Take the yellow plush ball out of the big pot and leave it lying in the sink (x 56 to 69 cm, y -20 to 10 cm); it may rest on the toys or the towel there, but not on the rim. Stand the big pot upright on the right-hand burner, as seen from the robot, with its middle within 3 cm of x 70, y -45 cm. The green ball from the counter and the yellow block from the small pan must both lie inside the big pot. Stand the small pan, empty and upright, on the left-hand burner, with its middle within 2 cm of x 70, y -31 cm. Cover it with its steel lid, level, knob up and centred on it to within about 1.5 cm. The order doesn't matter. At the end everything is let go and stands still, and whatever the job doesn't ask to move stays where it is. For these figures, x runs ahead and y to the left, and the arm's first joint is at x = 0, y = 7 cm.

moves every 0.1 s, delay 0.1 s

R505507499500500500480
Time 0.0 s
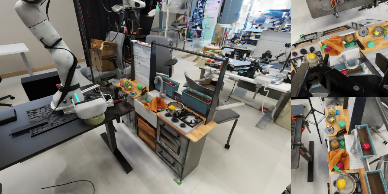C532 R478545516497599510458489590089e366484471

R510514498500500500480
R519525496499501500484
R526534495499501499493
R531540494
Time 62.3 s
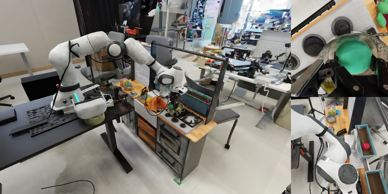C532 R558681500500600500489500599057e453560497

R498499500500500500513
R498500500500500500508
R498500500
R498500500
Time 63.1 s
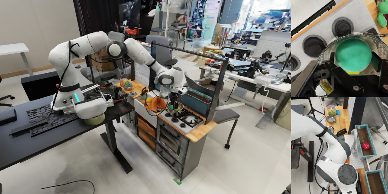C532 R558682500500600500489500599070e453560497

R499498501
R499491501
R499484500
R500472500
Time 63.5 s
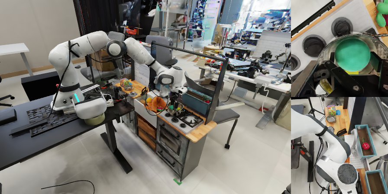C532 R558680500500600500489500599070e452558497

R499463499
R498461494499502497500
R495463488499505493500
R494475482498509488460
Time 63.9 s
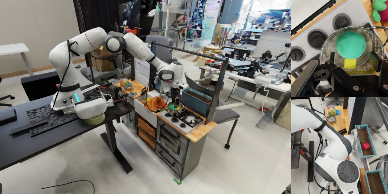C532 R560671499504600499490501600070e451551498

R491486479498512485460
R489494478498514484460
R488497480499513484466
R490497485499510488475
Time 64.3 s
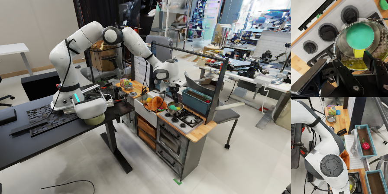C532 R560666493520598497501503600044e449541500

R492496488500508490484
R495495491501507491493
R498495493501507491500
R499496494501506491500
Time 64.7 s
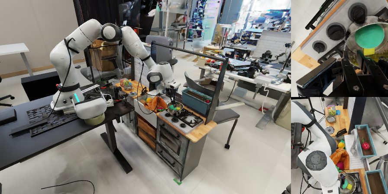C532 R558665487531595493510504599024e447537501

R500497499502505494500
R500498500502504494500
R502498500503505493500
R503498502503504495500
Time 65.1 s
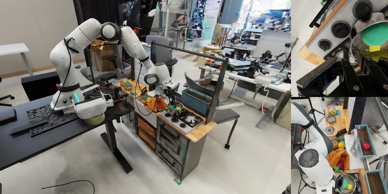C532 R558665484538592491516503599024e447535501

R502499503503502497500
R503499505
R504499505
R505499505
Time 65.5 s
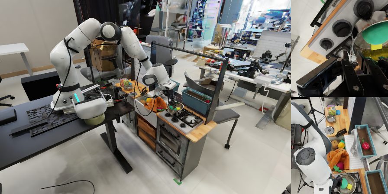C532 R557664484541591490518502598024e446535500

R505500505
R505500504
R505500503
R505500502
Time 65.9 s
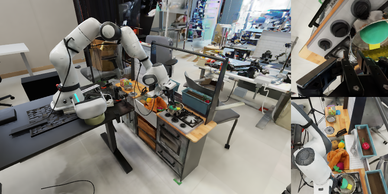C532 R557664485541591492519500598024e446534499

R505501501
R504501500
R503502500
R502503499
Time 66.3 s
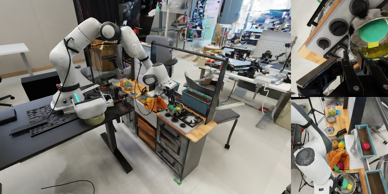C532 R558663485541591493519499598024e447534499

R501503499
R501504499
R501504499
R500503499
R500502500
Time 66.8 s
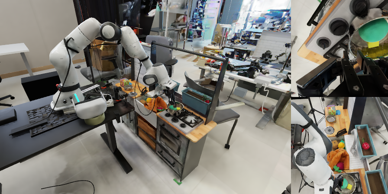C532 R558664485542591493518500598024e447534499

hold
hold
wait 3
R502506500
R504512500
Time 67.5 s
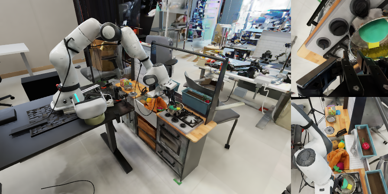C532 R559664485541591493518500598024e447535499

R506520499
R507524499
R507521499
R506519500
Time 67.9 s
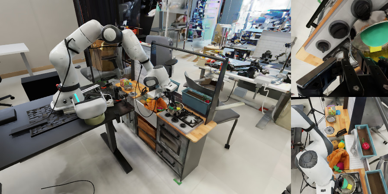C532 R559669485540591492518500598024e448539499

R505516501
R504510501
R504509501
R504508501
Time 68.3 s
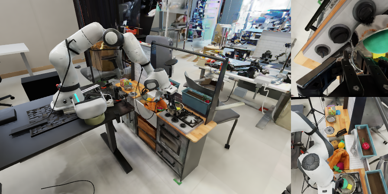C532 R559674485540591492517501598024e450543499

R503508501
R503509501
R503510500
R503509500
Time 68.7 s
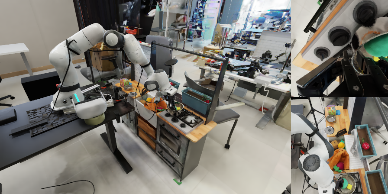C532 R559676485539592493517501599024e450545499

R503506500
R504503500
R504500501500501497500
R504499501500501497500
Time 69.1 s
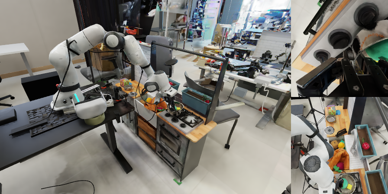C532 R559678485539592493517501598024e451546498

R503499501
R503499501
R502500501
hold
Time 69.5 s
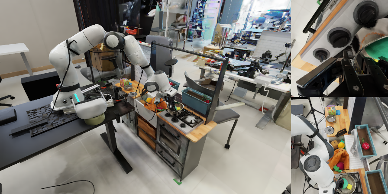C532 R560678485540591493517500599024e451547498

hold
hold
hold
R500499499500500500476
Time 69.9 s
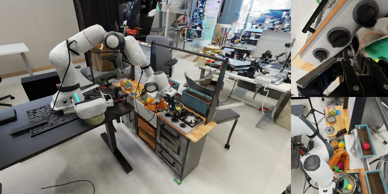C532 R560678485541591492518500598024e451547498

R500499499500500500476
R499499500500500500479
R499499500500500500489
R499499500500500500493
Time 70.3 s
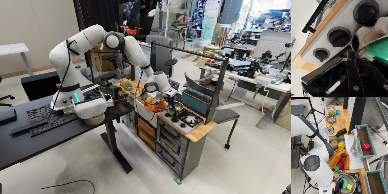C532 R560678485542591492518500598007e451547498

R499500501500500500493
R499500500500500500493
R499500500
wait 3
R500491500502501500493
R501483499504501500493
R510481492504508500493
R519478485504514501493
R527483480503519502493
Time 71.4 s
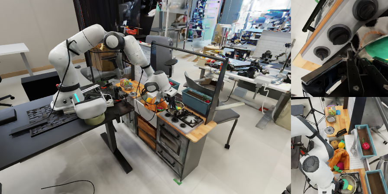C532 R562676483542590493522497597007e451547497

R532488480502522502493
R537494482501523501493
R539500484500523500493
R531504492500516500493
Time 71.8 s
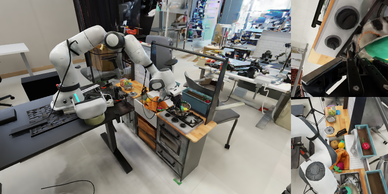C532 R569671475538591486543496590007e451550499

R531506494499514499493
R529505495500513499493
R529503495500513499493
R524501499500510499493
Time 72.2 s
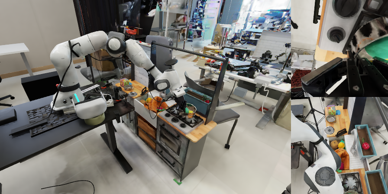C532 R575673470535591479558496582007e452559500

R520504503500507499493
R517507505500505499493
R514508505500504500493
R513508505
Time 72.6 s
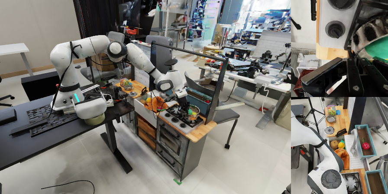C532 R579674468534591475565496576007e452566499

R512505505
R510505506
R508505507
R507505507
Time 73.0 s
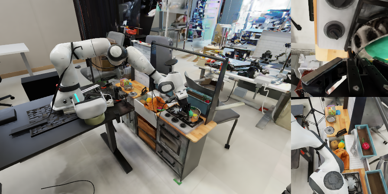C532 R580677467534590475566496575007e452571497

R506503508
R506500508
R505499508
R504499507
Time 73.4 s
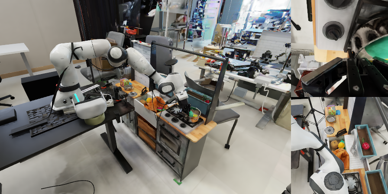C532 R581678467535590475566496575007e452573497

R504499507
R504499507
R503499507
R503499505
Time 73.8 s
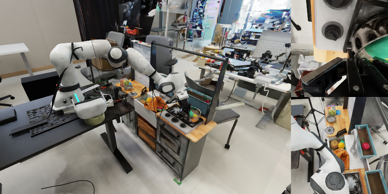C532 R581678468534591475566496575007e452574496

R502500503
hold
hold
hold
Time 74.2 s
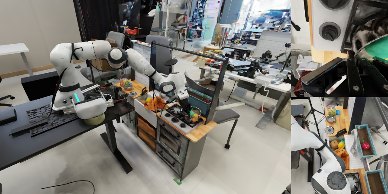C532 R582678469534591475566496575007e452575496

hold
hold
R499499500500501500519
R499499500500501500519
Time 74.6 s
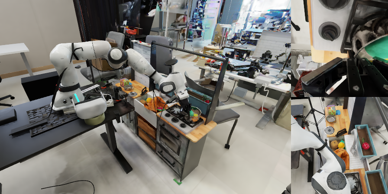C532 R582678469534591475566496575007e452575496

R499499500500501500518
R498500500500501500510
R498501501
R498501501
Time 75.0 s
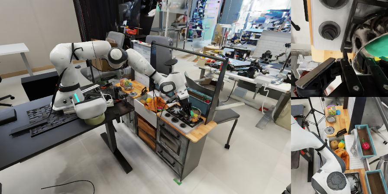C532 R583678469534591475566496575026e452575496

R498501500
R498501500
R498501499
R498501499
R498500499
R498491500
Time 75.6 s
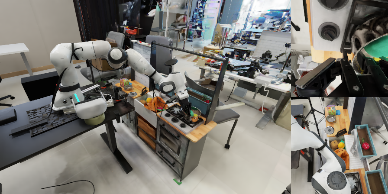C532 R582678469534591475566496575026e452575496

R498482501
R495469504
R492458507
R483461516501498501500
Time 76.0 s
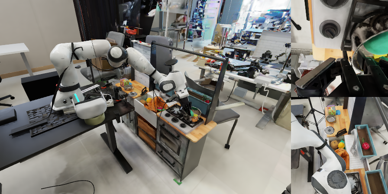C532 R582675469534590474567496574026e452572498

R473468524501497502500
R464481531501496502500
R458491535502496502500
R456497537502496503500
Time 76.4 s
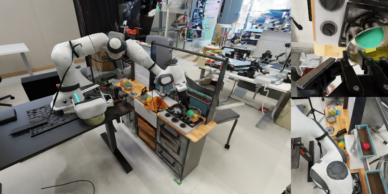C532 R578666475533591474567497574026e450560506

R455499537502495503500
R457497537502495502500
R458495537502495502500
R459494537502495502500
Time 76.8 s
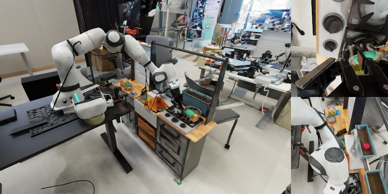C532 R567667485531591474565499576026e446552515

R460494537503495502500
R460494538503495501500
R461494538503495501500
R461494538503495501500
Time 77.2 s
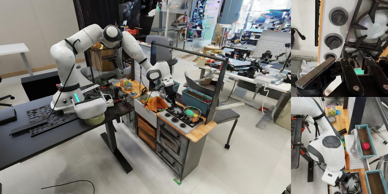C532 R556668495530592475563500577026e441545523

R462494538503495501500
R462494538503496501500
R463493538503496501500
R463493538503496501500
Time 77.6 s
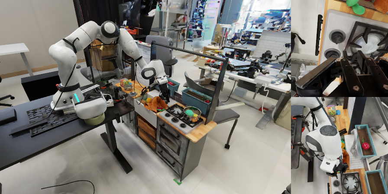C532 R545668505529593477561501580026e435540528

R464494539503496500500
R464494539503497500500
R464494539504497500500
R464494539504497500500
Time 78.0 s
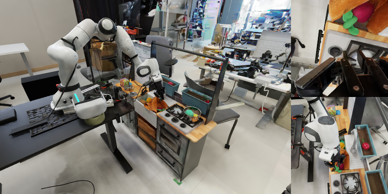C532 R535668516527594478558502581026e429535534

R465494538504497500500
R465493538503496501500
R466493538503496501500
R466493539503496500500
